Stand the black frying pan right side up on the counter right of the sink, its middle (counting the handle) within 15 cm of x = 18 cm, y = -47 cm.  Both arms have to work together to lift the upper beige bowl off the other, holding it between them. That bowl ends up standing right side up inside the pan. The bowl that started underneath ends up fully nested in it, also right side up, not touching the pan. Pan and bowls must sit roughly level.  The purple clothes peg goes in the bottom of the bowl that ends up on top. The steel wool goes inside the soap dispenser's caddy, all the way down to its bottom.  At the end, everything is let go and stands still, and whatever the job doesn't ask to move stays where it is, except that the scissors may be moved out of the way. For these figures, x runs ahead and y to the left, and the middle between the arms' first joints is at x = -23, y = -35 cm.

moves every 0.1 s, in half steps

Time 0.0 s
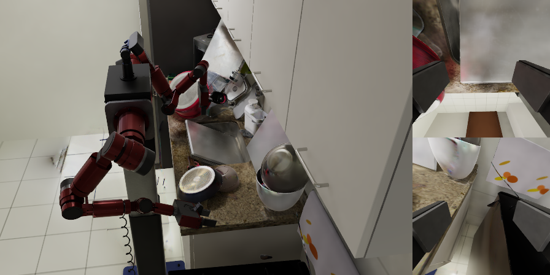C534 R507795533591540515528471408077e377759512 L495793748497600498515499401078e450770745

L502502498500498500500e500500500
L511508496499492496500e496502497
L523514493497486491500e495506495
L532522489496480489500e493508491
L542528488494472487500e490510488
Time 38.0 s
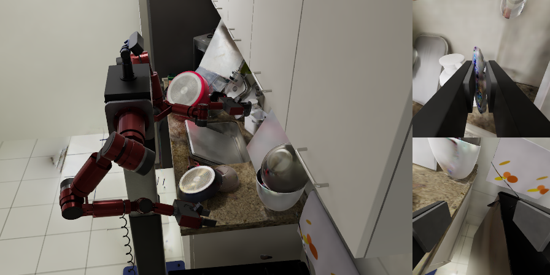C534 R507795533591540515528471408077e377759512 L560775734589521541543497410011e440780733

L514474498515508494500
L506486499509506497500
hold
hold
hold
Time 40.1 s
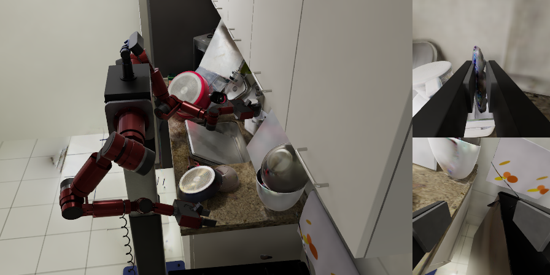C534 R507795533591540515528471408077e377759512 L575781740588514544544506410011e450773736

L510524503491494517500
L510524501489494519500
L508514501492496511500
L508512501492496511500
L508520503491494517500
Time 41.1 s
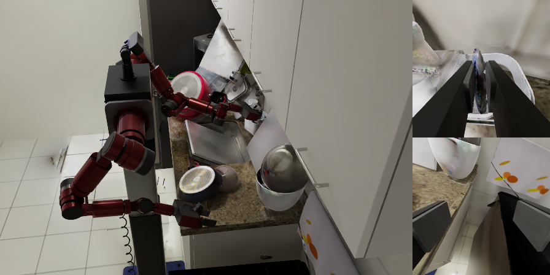C534 R507795533591540515528471408077e377759512 L578793742575545548550508414011e460764727

L506510501495496509500
L506510501495498509500
L506508501495498509500
L504506501495498507500
L504504501497498506500
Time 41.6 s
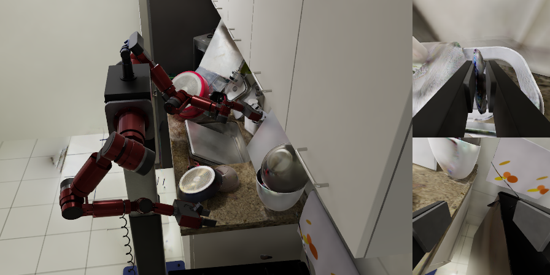C534 R507795533591540515528471408077e377759512 L579796742569554547552508415011e465759725

L502506502497498506500
L504506501497498506500
L504506501497498506500
L502502500497498504500
L502502500497498504500
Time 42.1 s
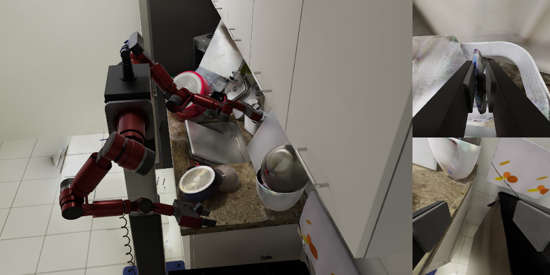C534 R507795533591540515528471408077e377759512 L580798743566559547553509416011e467755724

hold
L502500500500500502500
L502504500497500504500
L502504500497498504500
L502502500
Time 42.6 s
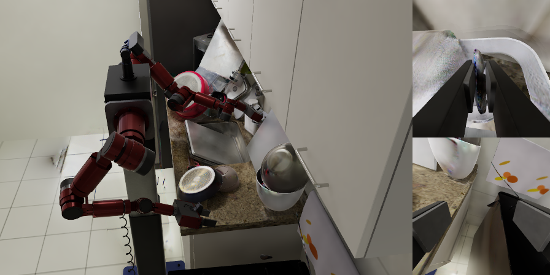C534 R507795533591540515528471408077e377759512 L580799743563561547554509416011e469752724

L502502500499500504500
L502504500497498504500
L502502500497498504500
L502502500
L502502500497500504500
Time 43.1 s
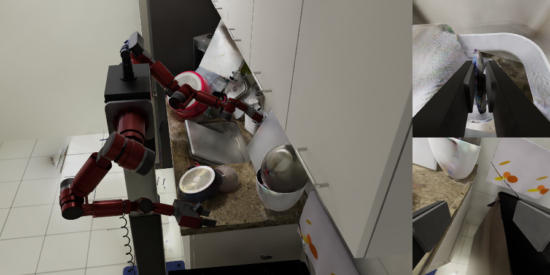C534 R507795533591540515528471408077e377759512 L580800743561564547554509416011e471749723

L502504500
hold
hold
hold
hold
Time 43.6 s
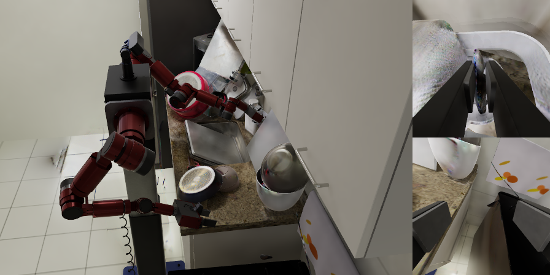C534 R507795533591540515528471408077e377759512 L580801743560565546554509416011e472748723

L500498498500500500514
L500498498500500500514
L500500500500500500505
hold
hold
